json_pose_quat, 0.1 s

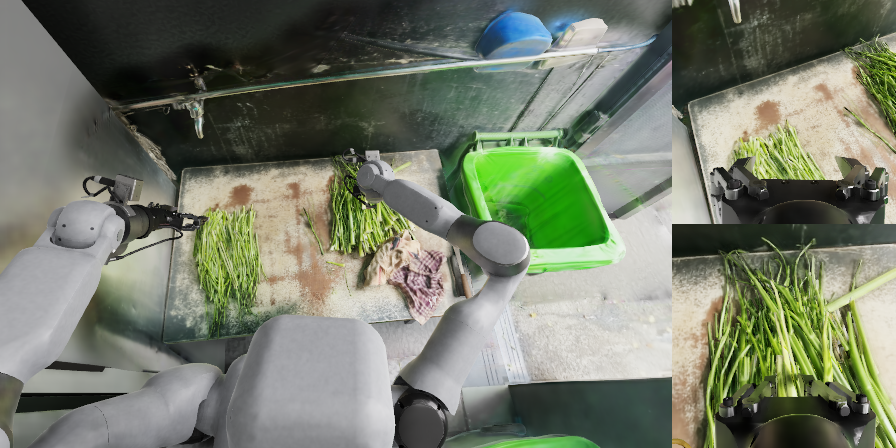R 635 -127 84, 34 3 -94, 9 -100 1, 23. L 412 326 337, 52 -16 -84, -26 -97 3, 88. Camera 54 -50 1112, 41 1 -91, 6 -100 1
{"right": {"position": [0.635, -0.127, 0.084], "rotation": [0.005, -0.984, -0.046, -0.174], "gripper": 0.023}, "left": {"position": [0.412, 0.326, 0.337], "rotation": [0.050, 0.951, -0.121, 0.281], "gripper": 0.088}}

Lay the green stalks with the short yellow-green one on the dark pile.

{"right": {"position": [0.636, -0.127, 0.077], "rotation": [0.008, -0.984, -0.041, -0.174], "gripper": 0.000}}
